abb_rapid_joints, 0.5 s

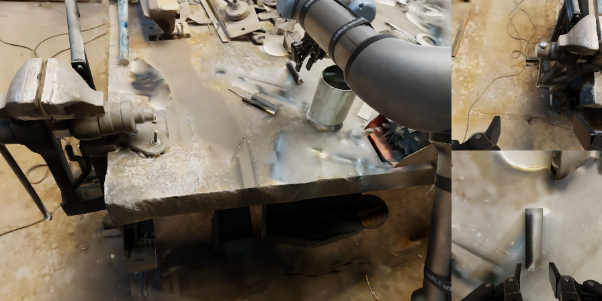R joints -99 -135 -59 -76 90 -10, 750 -566 65, 0 0 -100, 0 -100 0, 37. L joints -45 -53 -111 -86 70 41, 375 366 369, 46 -3 -89, 1 -100 3, 87. Camera 76 0 699, 52 -28 -81, -29 -95 14
T_ROB_R: MoveAbsJ [-99.2,-135.2,-59.0,-76.0,90.0,-9.6], vmax, fine, tool0;
T_ROB_R: g_MoveTo 36.6;
T_ROB_L: MoveAbsJ [-44.7,-53.5,-111.5,-86.1,69.7,40.6], vmax, fine, tool0;
T_ROB_L: g_MoveTo 87.3;

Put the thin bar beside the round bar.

T_ROB_R: MoveAbsJ [-94.2,-129.3,-71.0,-69.8,90.1,-21.7], vmax, fine, tool0;
T_ROB_R: g_MoveTo 36.8;
T_ROB_L: g_MoveTo 87.4;
